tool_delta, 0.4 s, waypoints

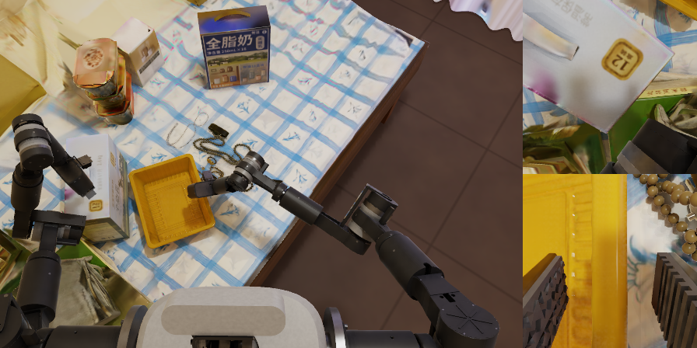R -190 1285 550, -45 84 28, 87 36 33, 37. L -467 1021 456, -1 100 0, 70 0 -71, 80. Camera 1345, 0 90 43, 100 0 0

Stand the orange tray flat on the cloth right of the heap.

R500500513500500500463 L499498499500500500500
